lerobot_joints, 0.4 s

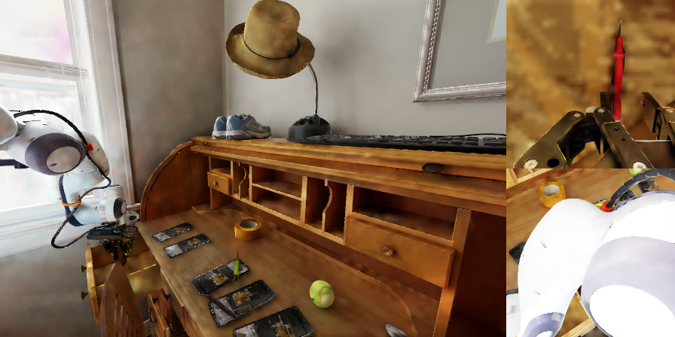R joints 9 66 26 -90 -43 146 19, 536 366 57, 0 0 -100, -64 77 0, 33. Camera 232 -642 638, 78 60 -19, 61 -79 0
{"j1.pos": 9.4, "j2.pos": 65.7, "j3.pos": 26.0, "j4.pos": -90.1, "j5.pos": -43.5, "j6.pos": 146.2, "j7.pos": 18.9, "grip.pos": 39}

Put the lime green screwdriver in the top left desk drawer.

{"j1.pos": 0.6, "j2.pos": 46.7, "j3.pos": 34.8, "j4.pos": -104.1, "j5.pos": -37.7, "j6.pos": 139.0, "j7.pos": 16.1, "grip.pos": 38}
